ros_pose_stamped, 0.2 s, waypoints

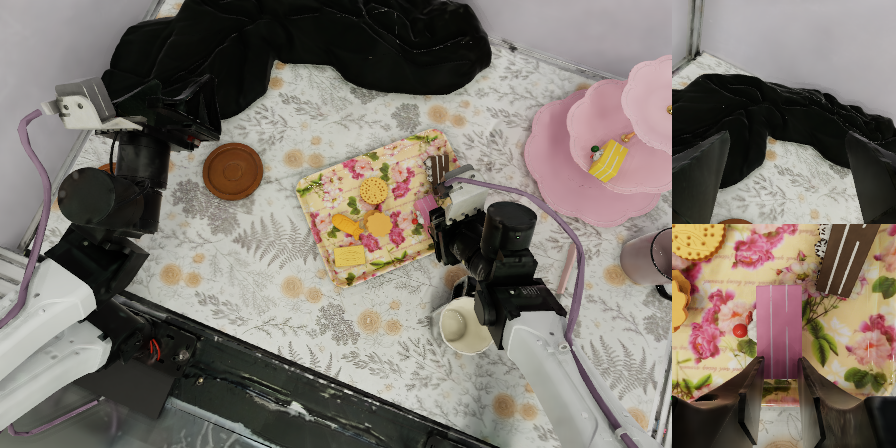R 357 -107 43, 52 52 -68, 70 -71 -1, 25. L 351 299 258, 96 26 10, 20 -90 39, 86. Camera 153 2 765, 19 8 -98, 36 -93 0
right_pose: {position: {x: 0.3574, y: -0.1070, z: 0.0430}, orientation: {x: -0.848, y: -0.344, z: -0.370, w: 0.158}}
right_gripper: {position: 0.0245}
left_pose: {position: {x: 0.3515, y: 0.2990, z: 0.2578}, orientation: {x: 0.634, y: 0.217, z: 0.741, w: 0.050}}
left_gripper: {position: 0.0862}

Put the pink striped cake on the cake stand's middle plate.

right_pose: {position: {x: 0.3618, y: -0.1142, z: 0.0993}, orientation: {x: -0.845, y: -0.341, z: -0.381, w: 0.158}}
right_gripper: {position: 0.0000}
left_pose: {position: {x: 0.3515, y: 0.2990, z: 0.2579}, orientation: {x: 0.634, y: 0.217, z: 0.741, w: 0.050}}
